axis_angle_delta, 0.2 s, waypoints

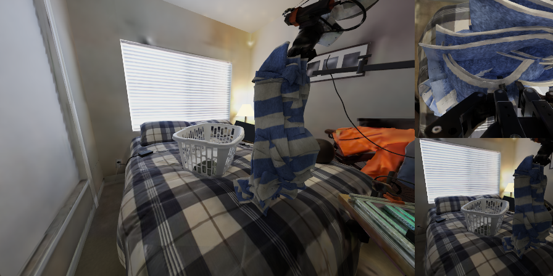R 361 -272 535, 46 27 -84, 72 -67 18, 10. Camera 470 332 415, 30 -92 -24, -95 -31 0

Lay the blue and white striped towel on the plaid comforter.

position: -1.3 -3.4 -8.8; rotation: -0.07 0.22 0.97 2.6; gripper: 0.0
